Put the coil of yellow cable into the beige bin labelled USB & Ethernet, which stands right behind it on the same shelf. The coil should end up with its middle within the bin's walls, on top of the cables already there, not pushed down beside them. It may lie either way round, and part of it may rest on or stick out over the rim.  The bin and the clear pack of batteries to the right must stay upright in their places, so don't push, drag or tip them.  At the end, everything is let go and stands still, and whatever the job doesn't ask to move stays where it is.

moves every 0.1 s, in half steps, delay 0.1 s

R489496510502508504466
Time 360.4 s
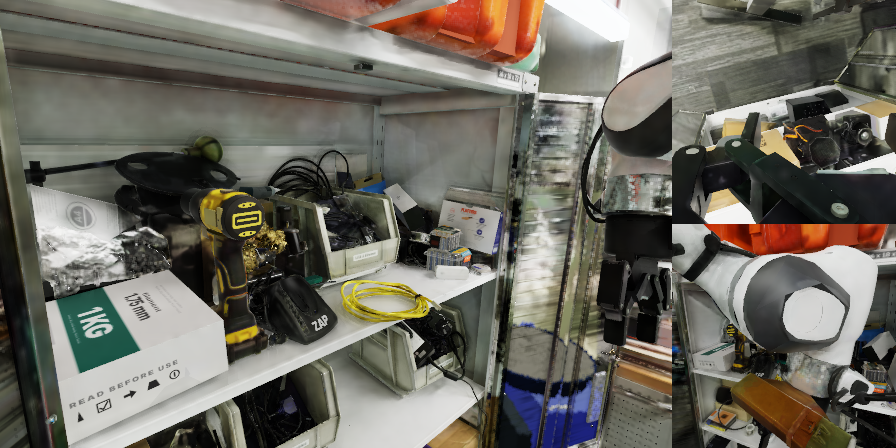C512 R595567362490596474415478453088e621455270

R479490521503516510466
R458480542505536520469
R443470565509550527479
R430462585510564535489
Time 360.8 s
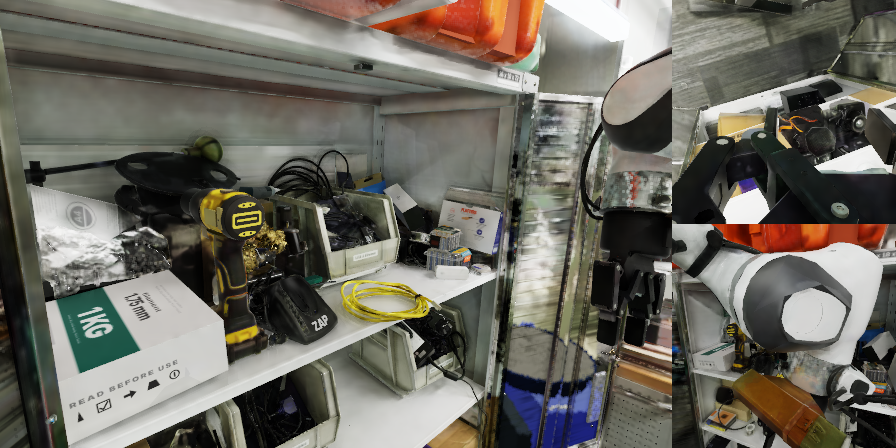C512 R592566363485596475413475457065e621455270

R422458597510574540500
R416456602509578542500
R414454603509580542500
R413454604509580542500
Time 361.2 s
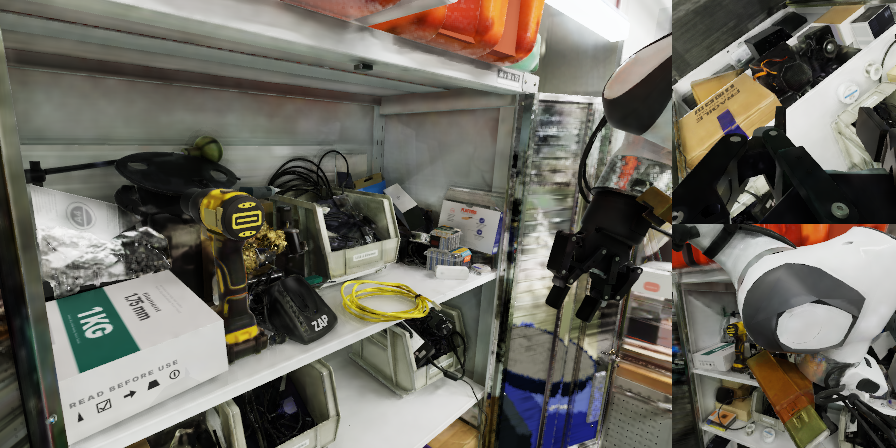C512 R579559377457590492411456489054e621455271

R411454601509580542500
R418462588507574539500
R428468577506568535500
R445478556504554527500
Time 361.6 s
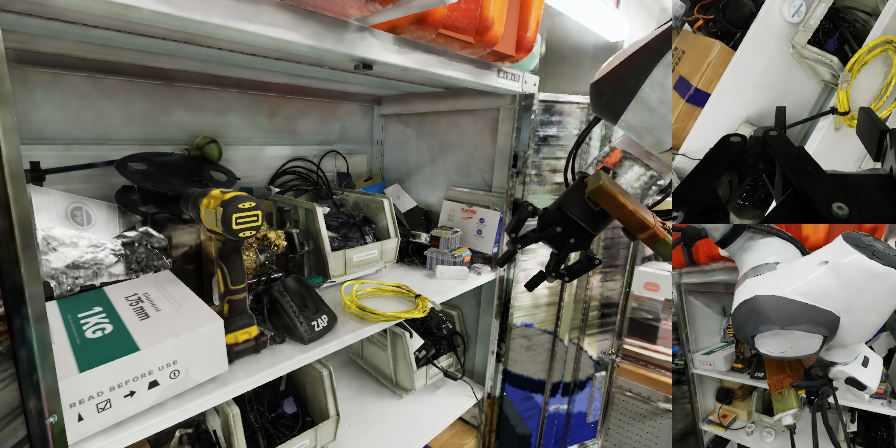C512 R567552393440578517424437518054e620455272

R460484541503542521500
R478492524502528513500
R490496511499516507500
R497500504499510503500
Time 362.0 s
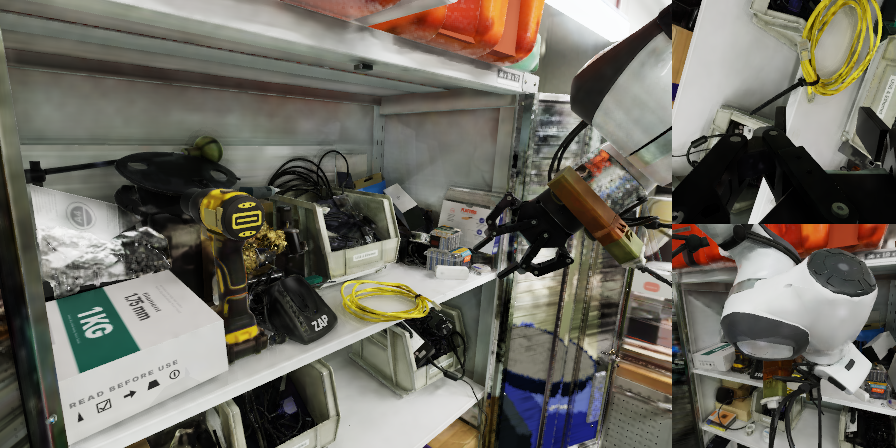C512 R560549399436571530435430529054e618455274

R500500500498508501500
R500500500498506501500
R499500498498506501500
hold
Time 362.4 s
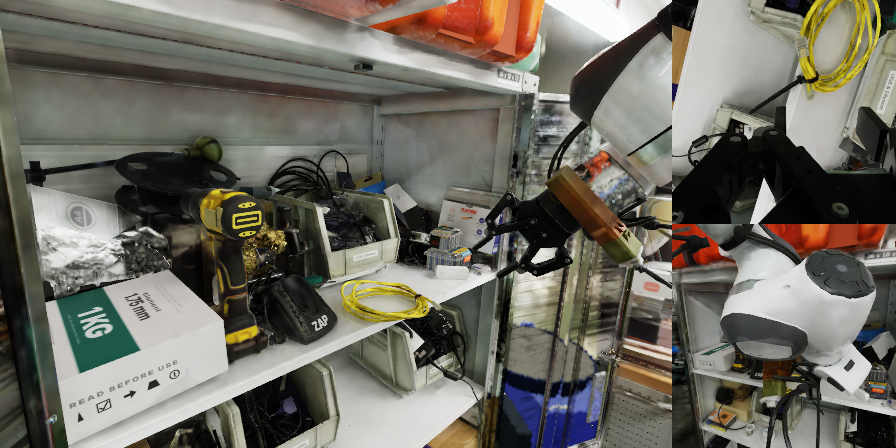C512 R560549400437571531436429531054e618455274

hold
R496500497
hold
hold
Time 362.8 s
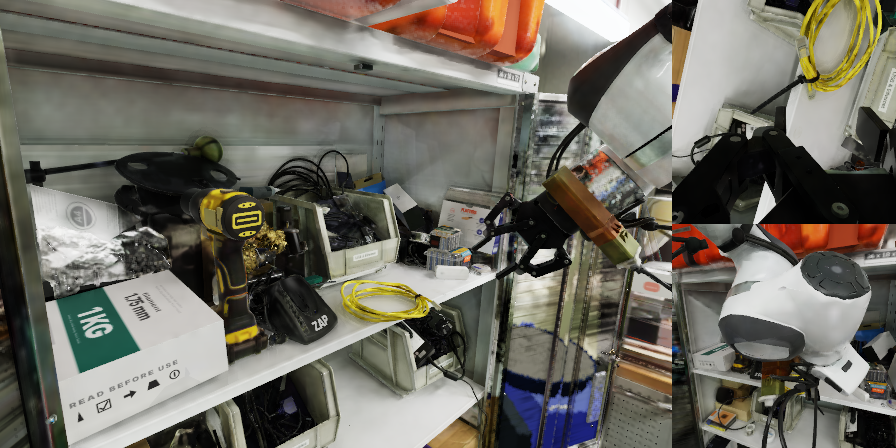C512 R560549400437571532437430533054e618455274

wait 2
R488510503501492502500
R476522509501486502500
R450548522501472502500
R431570536500458500500
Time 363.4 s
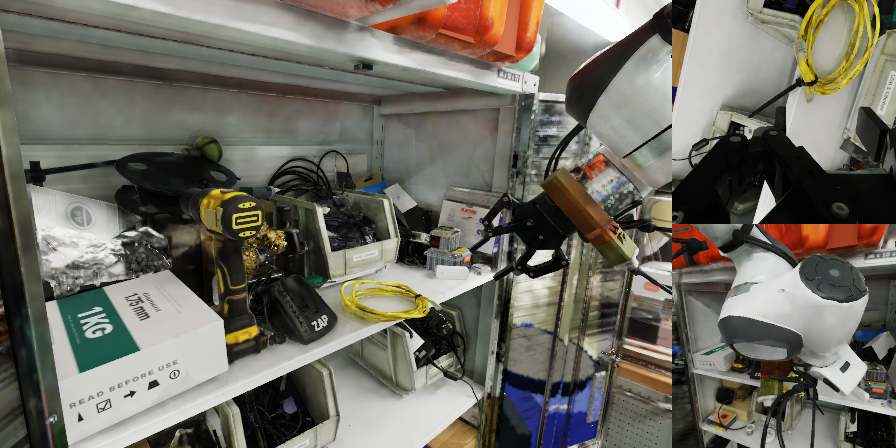C512 R558550399436570531437429532054e617455275

R420582550502454499500
R419588561502456499500
R424584559502466499500
R429578552503474501500
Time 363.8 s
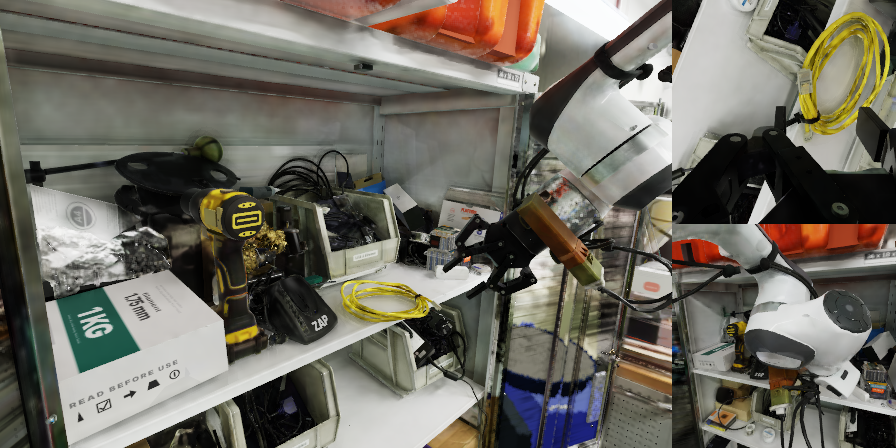C512 R548560401432571519432429521054e610458286

R440564542503482501500
R447552532504486503500
R458538527504490503500
R467528523504492503500
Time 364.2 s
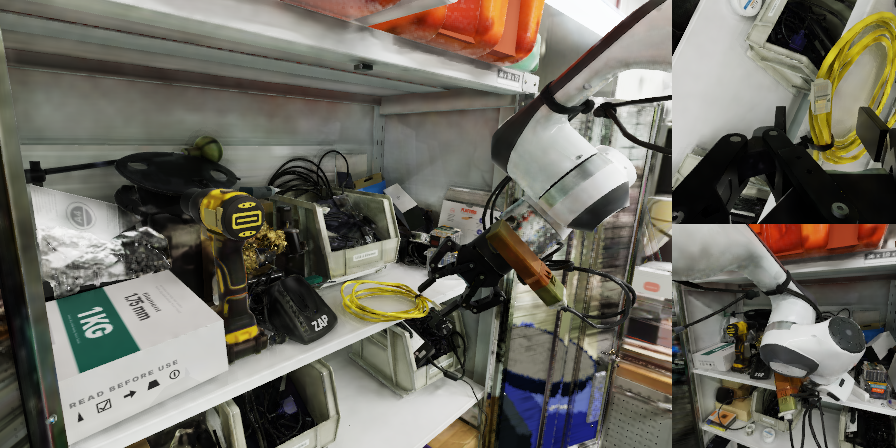C512 R539570405431571514431430517054e602462296

R479516521504492503500
R487508519504492500500
R493504519504494500500
R494504516504494500500
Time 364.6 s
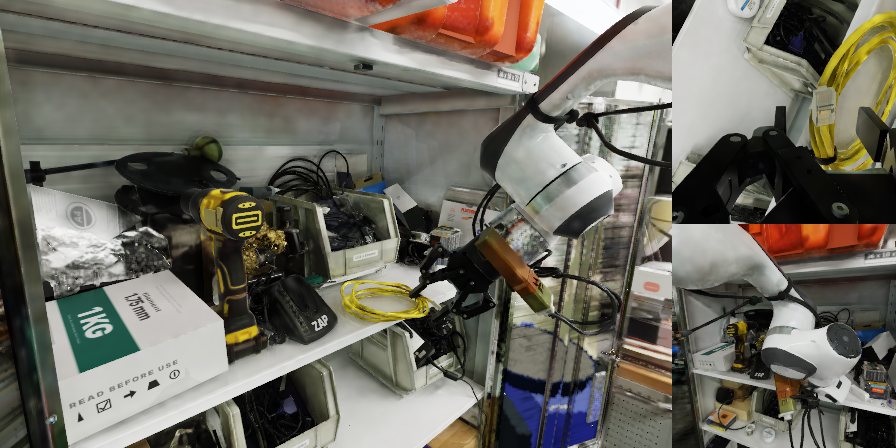C512 R536572406431571514431429516054e600463299

R495504513504494500500
R495506513503494501500
R497506512503494501500
R498504510
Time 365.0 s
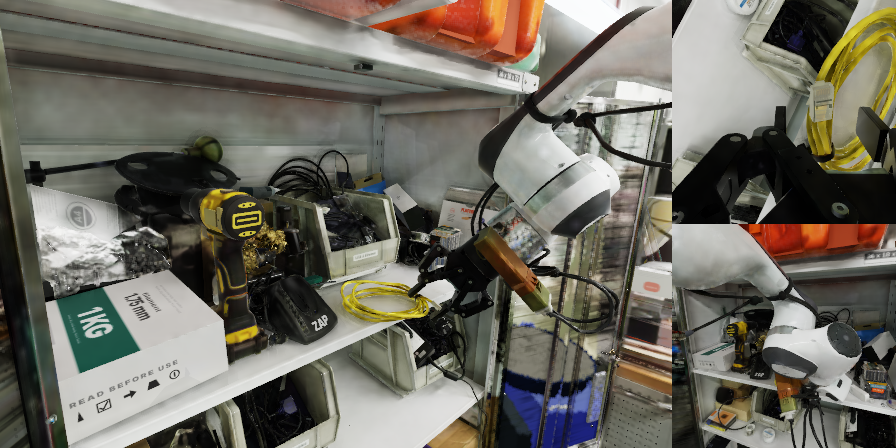C512 R536572407431571514431429515054e600464299

R500502504
hold
R504496500
R506496499
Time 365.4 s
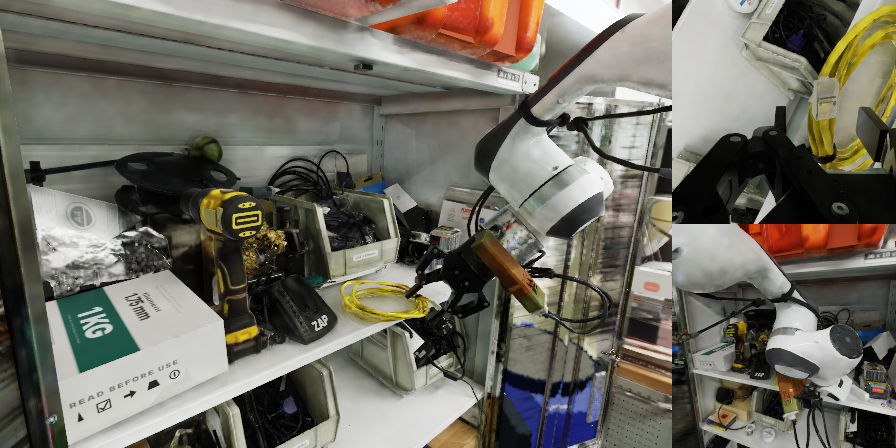C512 R535573408431571513430429513054e599465301

R504496498
R503498496
hold
R500498496
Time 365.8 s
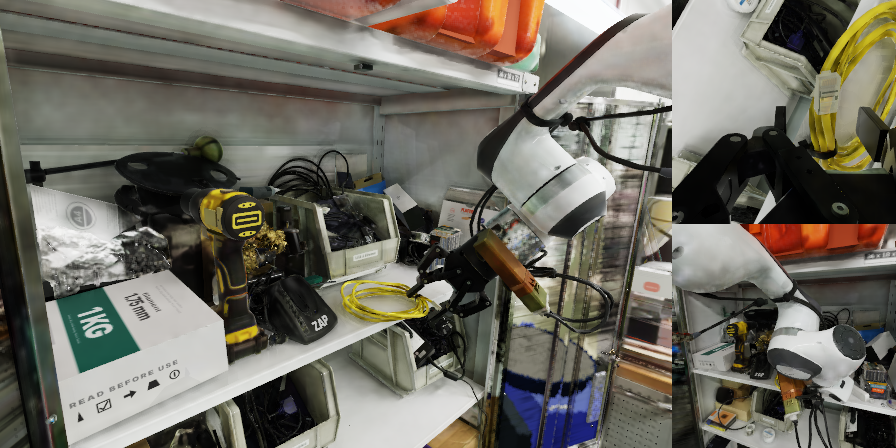C512 R536573408430570513431429513054e599465301

hold
R500498496
R500498496500500500460
R500498496500500500460
R500498496500500500460
R500498496500500500460
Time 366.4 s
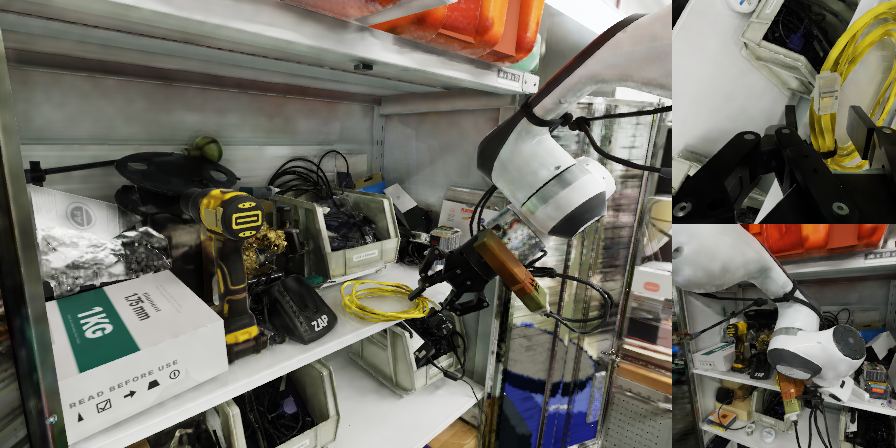C512 R536573408430570513431429513036e599465301

R500498496500500500469
R500498496500500500479
R500500496500500500486
R500502496500500500486
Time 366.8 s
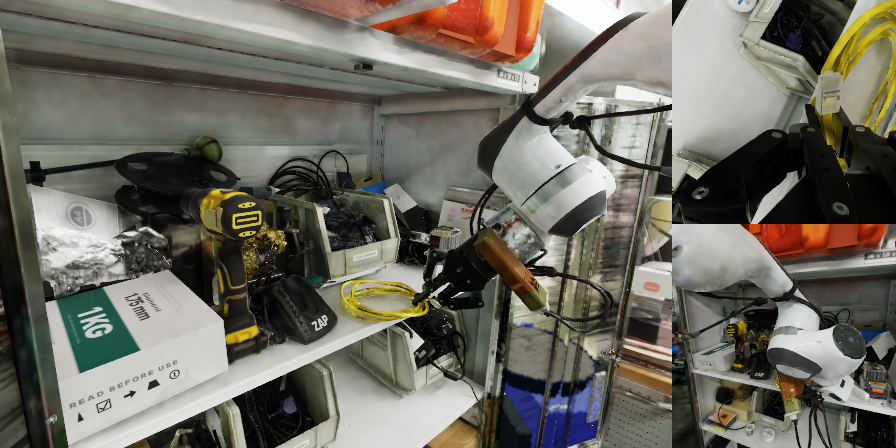C512 R536572408430570513431429513014e599464301

R500506496499500498486
R502506495
R502506495
R502506495
R502506495
R504488494501508502490
R508470494502516504490
R516432492504532509490
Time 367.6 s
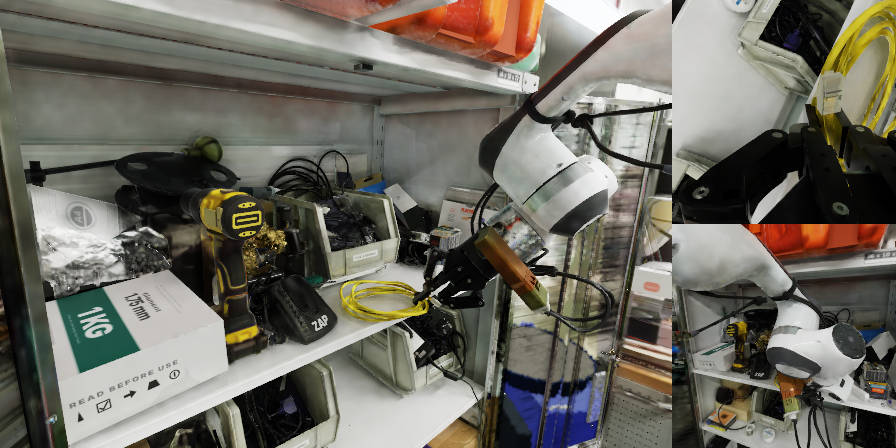C512 R536571408429569514432428514013e600464299

R521396492508546512490
R527366491510556515490
R527346487510562520489
R509352505509562522490
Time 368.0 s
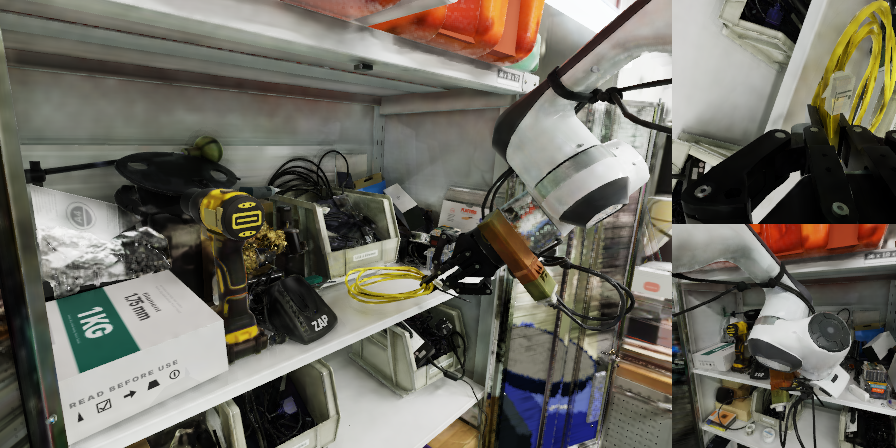C512 R538563408430566527437425521011e604460292

R492366524509562522490
R480402536507552519490
R472432544503542516490
R478458542503528510490
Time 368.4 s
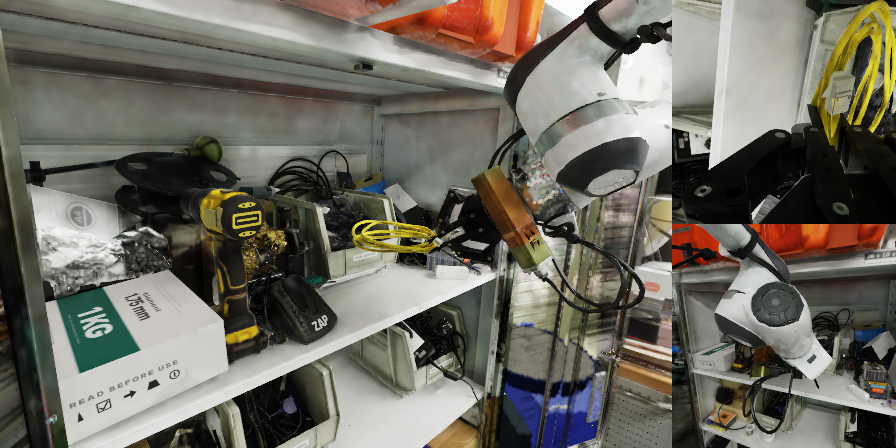C512 R538544408436557551454418534011e609456281

R486470540503516505490
R491478537502510504490
R493482537504508503490
R492482535502508504490
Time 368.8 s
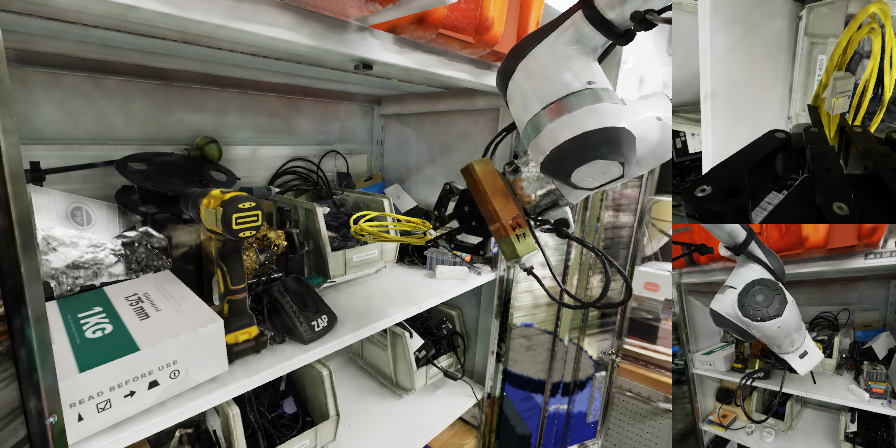C512 R537541409438555555459417537011e609456280

R492482535503508501490
R491484531
R493490523
R493496512
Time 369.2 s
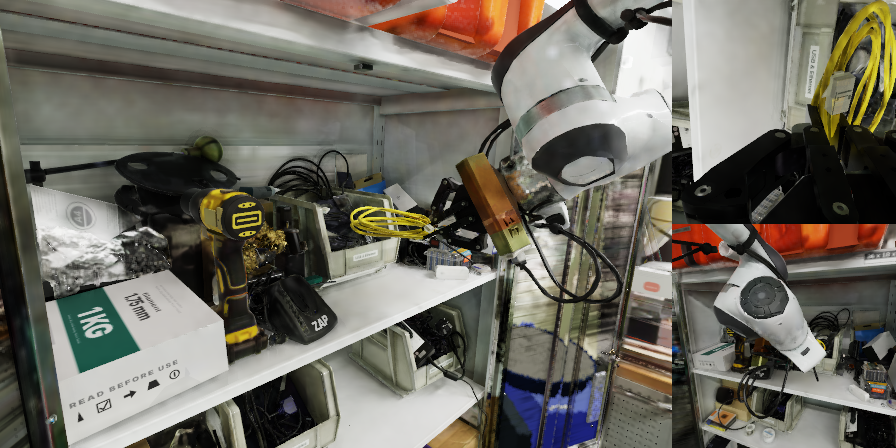C512 R537540412439555558460416537011e608456282

R497498504
hold
R502498495
R502498495
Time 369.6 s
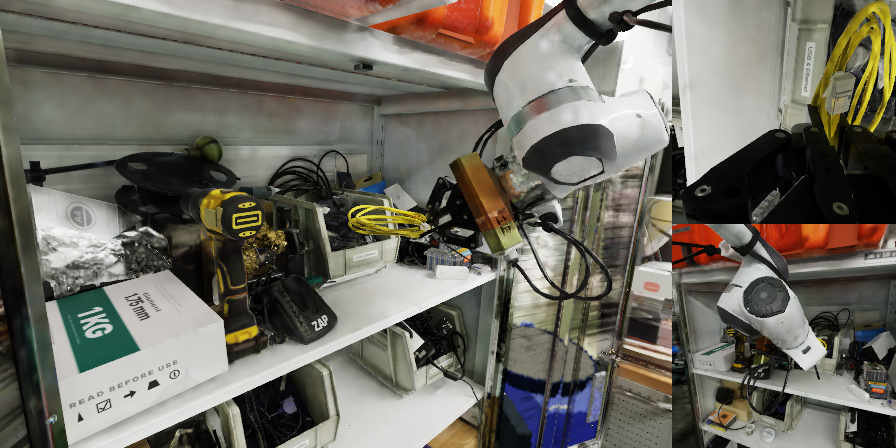C512 R536539414440554558460416537011e606457283

R502498495
R502498495
R502498495
R502498495
R502498495
R502498495
R491498509501498502490
R478498524
R455500550502498504490
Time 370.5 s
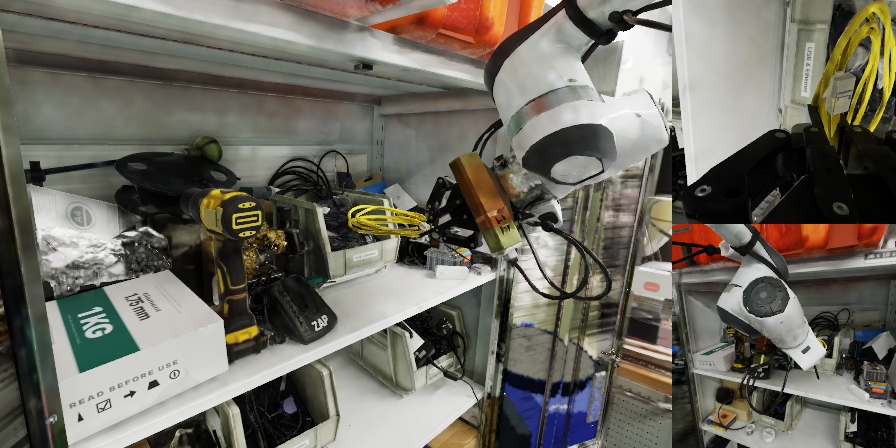C512 R536539414440554558460416537011e606457283

R433502579504500505490
R417510600505500506490
R408516613503500507490
R409520615504500505490
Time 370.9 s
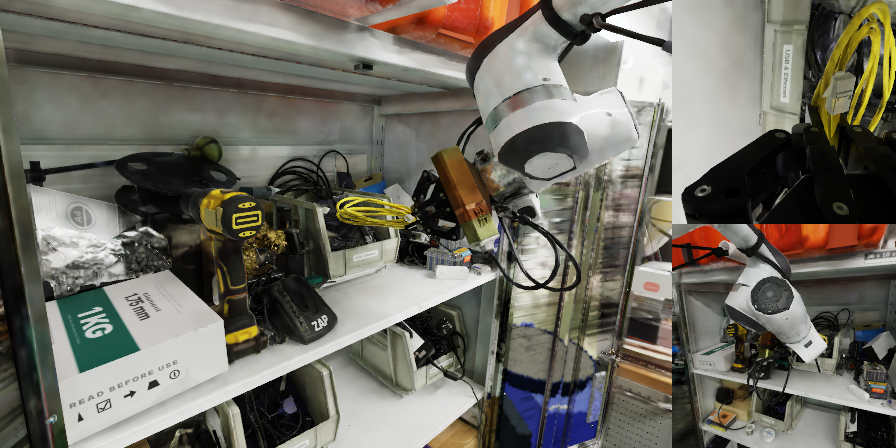C512 R529537421439552559462415536011e601459288

R413520610504500505490
R422524600503500505490
R432528588
R443532576
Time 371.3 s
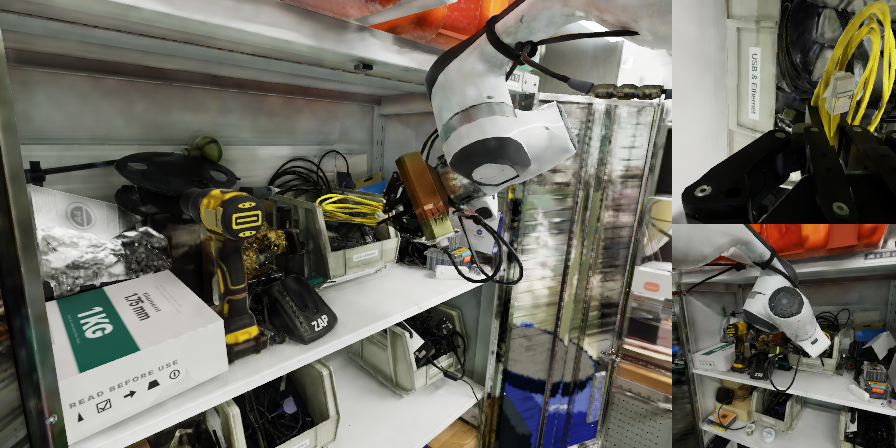C512 R518538433438550561464413535011e592465298

R452536565
R462532554
R468530544
R476522534
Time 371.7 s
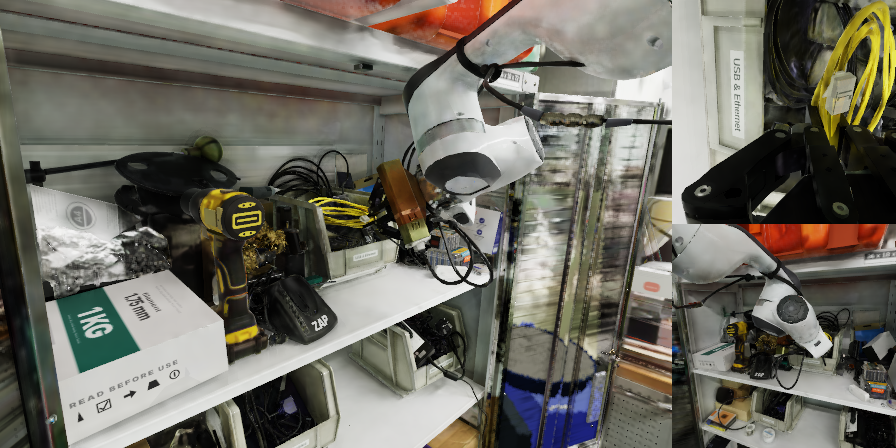C512 R513541440438549561465413535011e587470304

R484516526
R490512520
R493512517
R494512514
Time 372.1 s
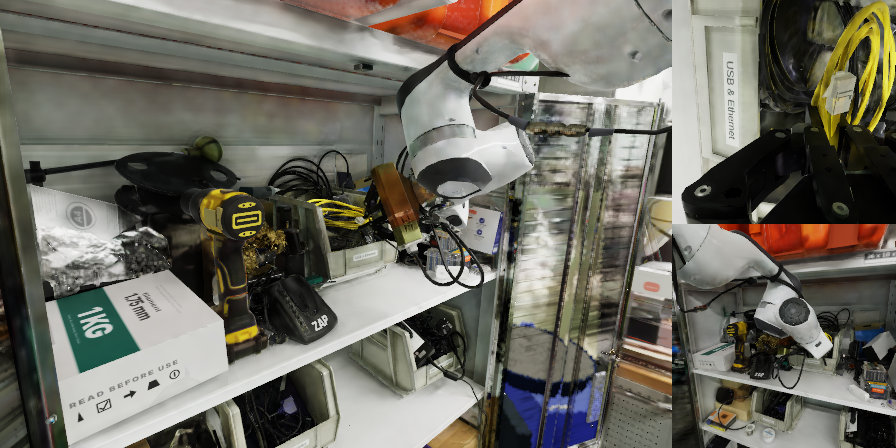C512 R511542442438549561465413534011e585472306

R495514513
R496510511
R499506507
hold
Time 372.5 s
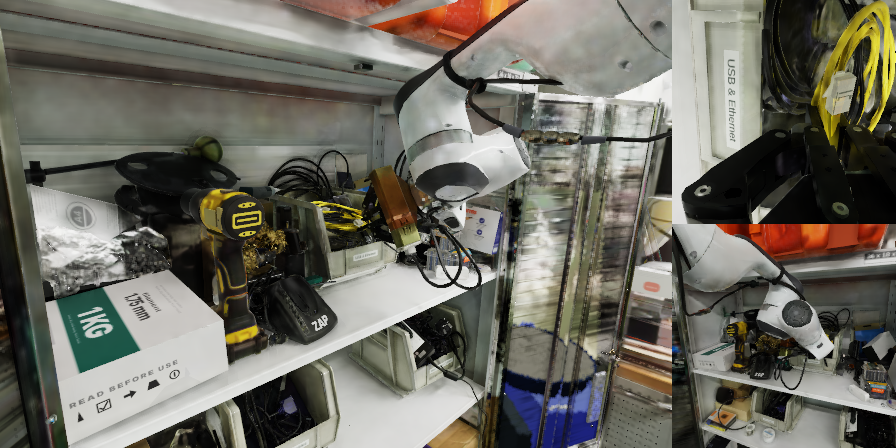C512 R510544444438549561465413534011e584474307

hold
R498496496
R498498496
R500498496
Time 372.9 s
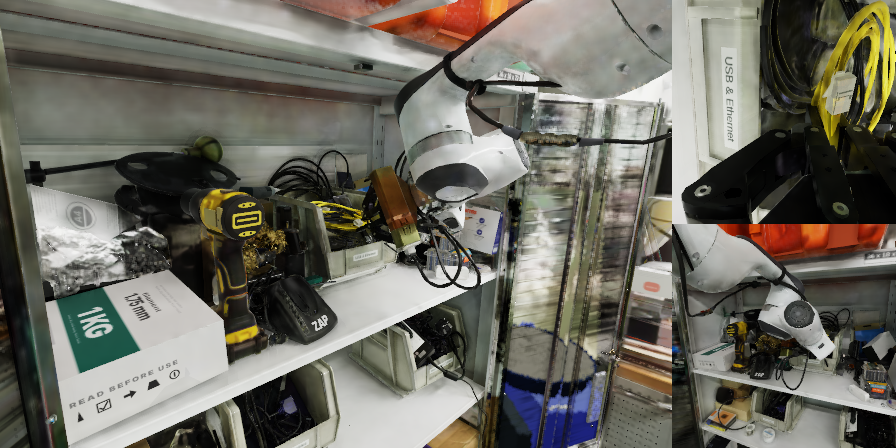C512 R510544444437549560465413534011e584474308

R500500496
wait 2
R503500496
R503500496
R503500496502500499527
R503500496502500499526
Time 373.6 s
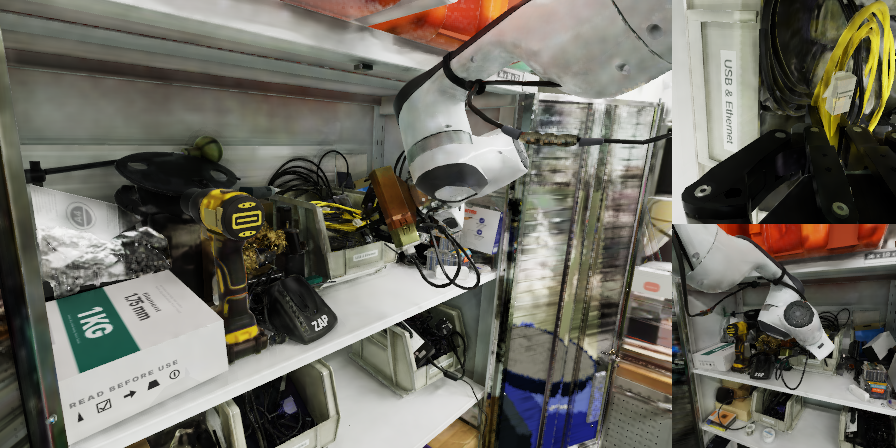C512 R510544444437549560465413534011e584474308

R503500496502500499526
R503500496502500499516
R503500496502500499507
R503500496
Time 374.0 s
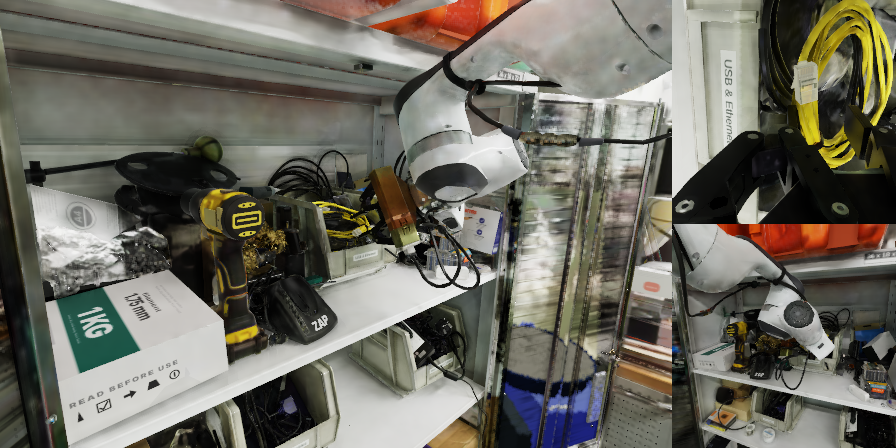C512 R510544444437549560465413534038e584474308

R503500496
hold
hold
hold
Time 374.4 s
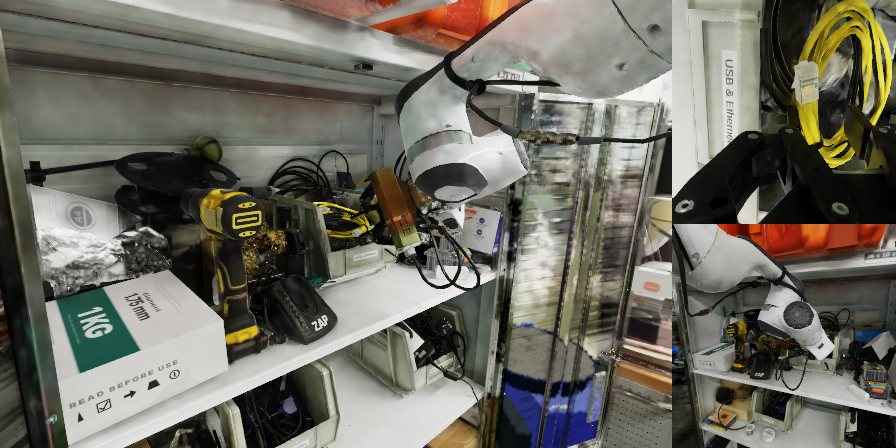C512 R510544444437548561465413534037e584474308

hold
hold
R513492489
R522484481
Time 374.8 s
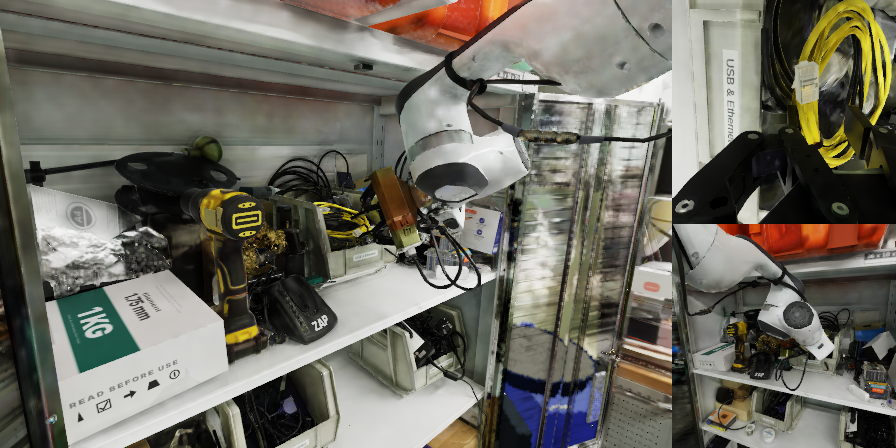C512 R510544444437548561465413533037e584474308

R541468460
R556454446
R574442429
R584434417
